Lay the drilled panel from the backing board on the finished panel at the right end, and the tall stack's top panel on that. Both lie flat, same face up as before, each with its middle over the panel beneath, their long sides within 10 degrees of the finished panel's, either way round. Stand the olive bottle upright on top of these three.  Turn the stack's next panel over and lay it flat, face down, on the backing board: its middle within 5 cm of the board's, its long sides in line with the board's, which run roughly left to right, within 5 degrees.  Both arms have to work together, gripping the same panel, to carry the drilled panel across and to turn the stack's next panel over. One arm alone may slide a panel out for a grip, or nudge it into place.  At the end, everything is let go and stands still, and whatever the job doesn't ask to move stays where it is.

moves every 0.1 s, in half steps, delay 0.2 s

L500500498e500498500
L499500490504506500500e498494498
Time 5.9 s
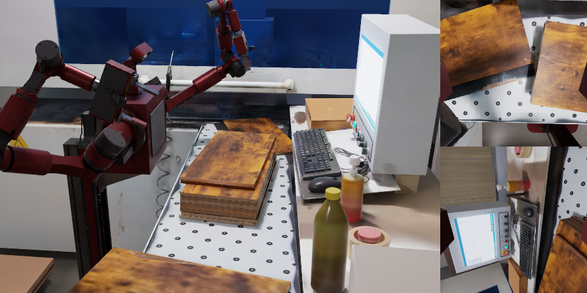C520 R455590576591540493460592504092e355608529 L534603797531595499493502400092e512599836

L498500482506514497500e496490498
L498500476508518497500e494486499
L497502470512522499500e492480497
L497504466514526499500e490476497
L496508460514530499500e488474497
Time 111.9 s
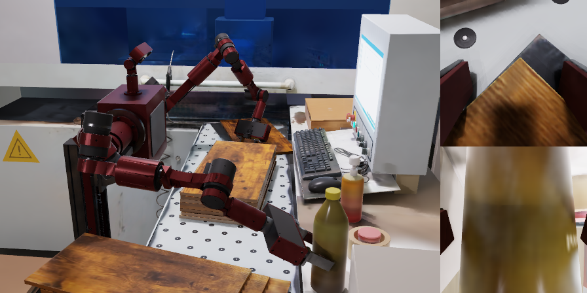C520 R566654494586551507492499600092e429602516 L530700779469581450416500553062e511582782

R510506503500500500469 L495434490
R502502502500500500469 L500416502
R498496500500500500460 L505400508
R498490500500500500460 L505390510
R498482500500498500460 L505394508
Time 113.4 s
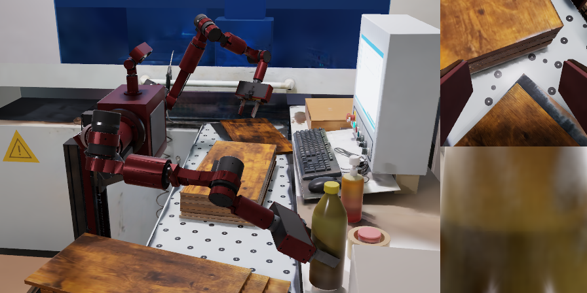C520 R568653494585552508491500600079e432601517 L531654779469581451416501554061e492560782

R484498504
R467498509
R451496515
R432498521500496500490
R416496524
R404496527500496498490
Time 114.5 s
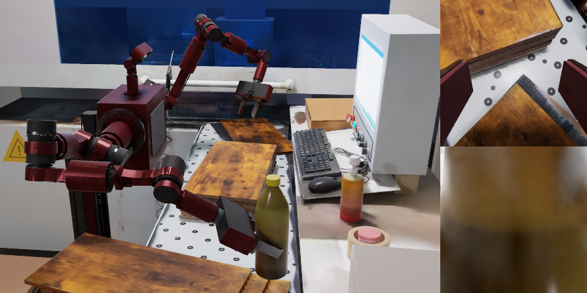C520 R535653505585552512487498599079e396607513 L530654779469581451416500554061e492560782

R438502520
R444500520500496496490
R436506522
R428510523
R412508525498496498490
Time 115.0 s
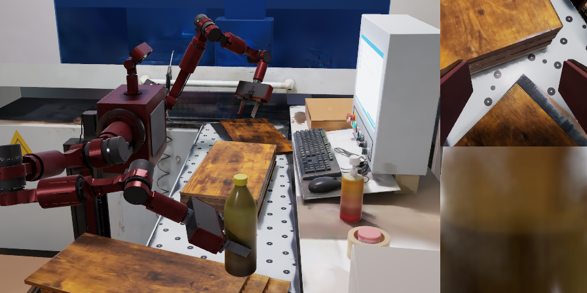C520 R517657511584552514484498599079e376621514 L530654779469581451416500554061e492560782

R398512530
R394518530500498500490
R394518530500496500490
R398516530
R398514530500498498490
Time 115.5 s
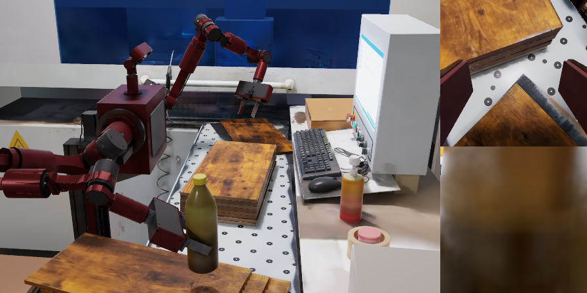C520 R492661520584552518480499598079e354617525 L530654779469581451416500554061e492560782

R414520526500496500490
R430524519
R453534511e467498535
R470544505e482492522
R482538502
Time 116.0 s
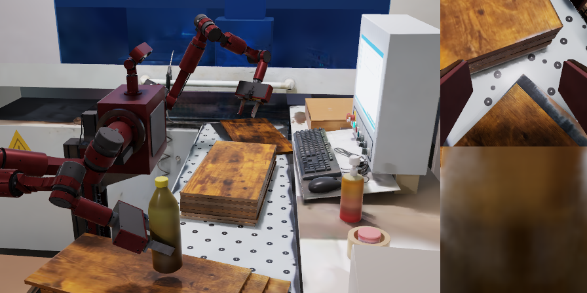C520 R470667527584551520477499597079e335622540 L530654779469581451416500554061e492560782

R490528501
R496520500
R498514500e506478497
R500508500e506474497
R498504500
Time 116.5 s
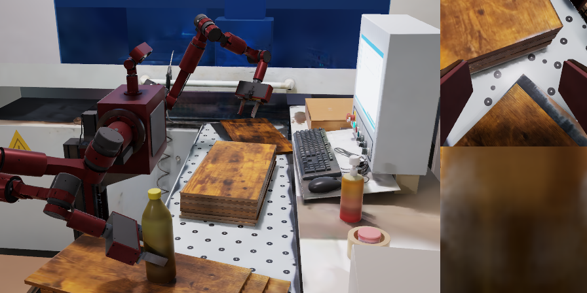C520 R466674527584551520477499597079e333622543 L530654779469581451416500554061e492560782

hold
hold
R500500502500500500514
hold
R500500500500500500496
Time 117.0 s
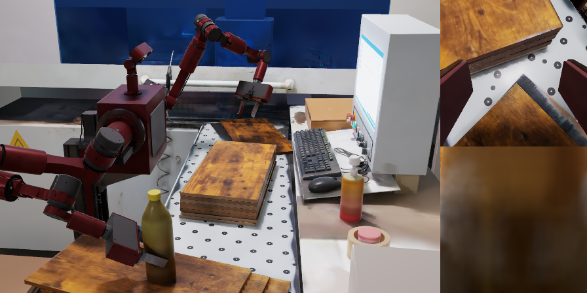C520 R466675527584551520477499597082e333619543 L530654779469581451416500554061e492560782

R500502500500500500486
R500502500500500500495
hold
hold
hold
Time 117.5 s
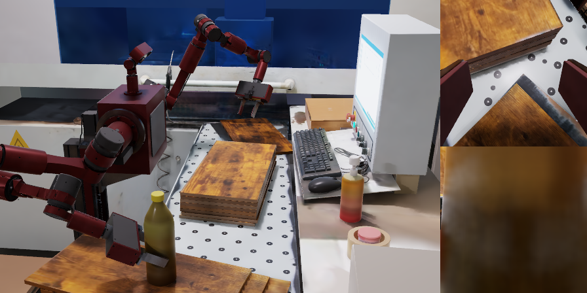C520 R466675527584551520477499597083e333619543 L530654779469581451416500554061e492560782

R500500500500500500510
R500500500500500500510
hold
hold
hold
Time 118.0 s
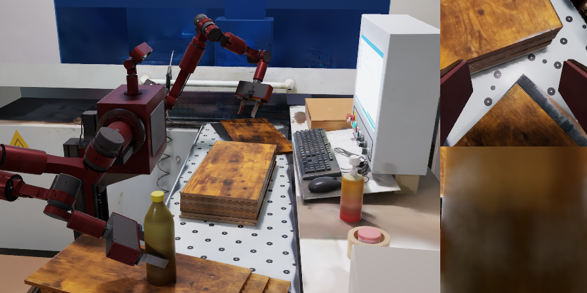C520 R466675527584551520477499597092e333619543 L530654779469581451416500554061e492560782

hold
R494496499
R488492497
R475484494
R465478491
R459474488e481478532
R457474490e483472534
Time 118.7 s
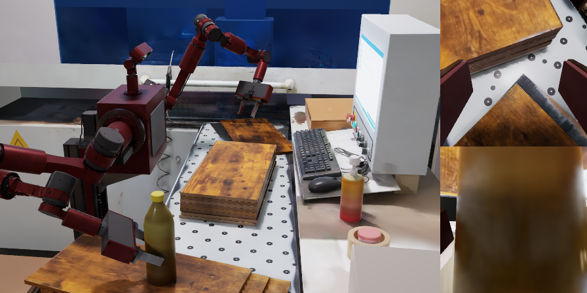C520 R463672526584550520478500597092e331619546 L530653779469581451416500554061e492560782

R453472489
R455468488
R451460489
R446454487e484474538
R455460488e489472531
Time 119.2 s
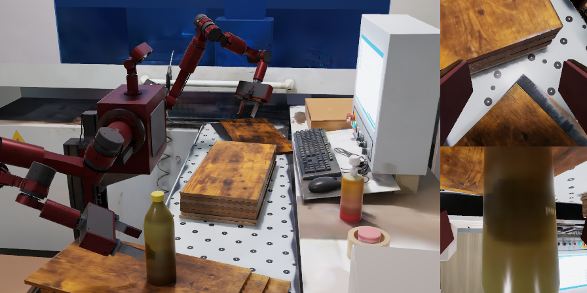C520 R450665523584551520478499597092e326615554 L530653779469581451416500554061e492560782

R463468492
R473478495
R483486496
R494494499
R498498498
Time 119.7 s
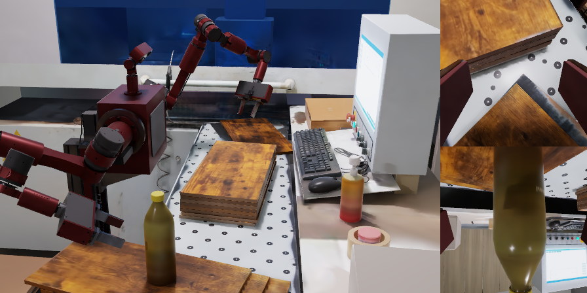C520 R441656521584550519478499598092e322612561 L530653779469581451416500554061e492560782

hold
hold
hold
hold
hold
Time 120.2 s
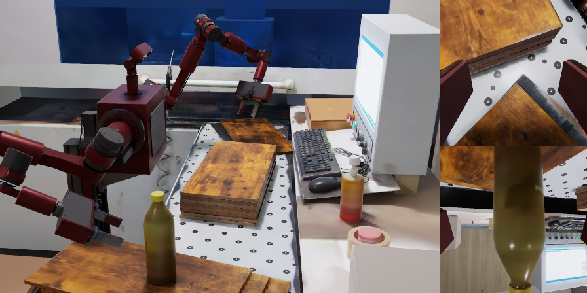C520 R440655520584550519478499598092e322612562 L530653779469581451416500554061e492560782

hold
hold
hold
hold
hold
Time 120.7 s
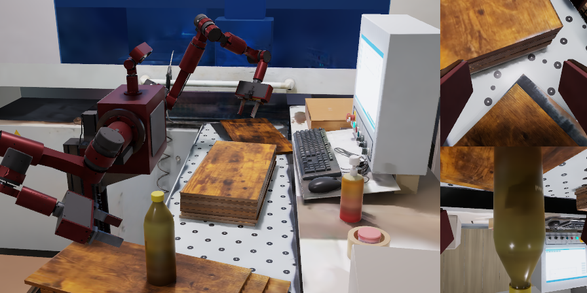C520 R440655520584550519478499598092e322612562 L530653779469581451416500554061e492560782

hold
hold
hold
hold
hold
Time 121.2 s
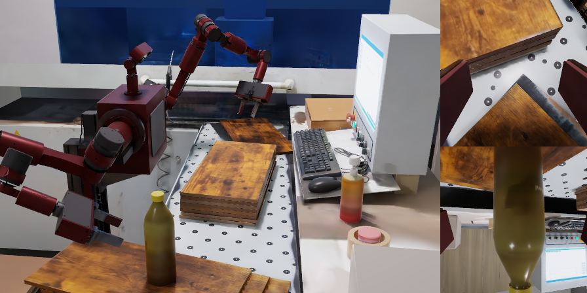C520 R440655520584550519478499598092e322612562 L530653779469581451416500554061e492560782

done
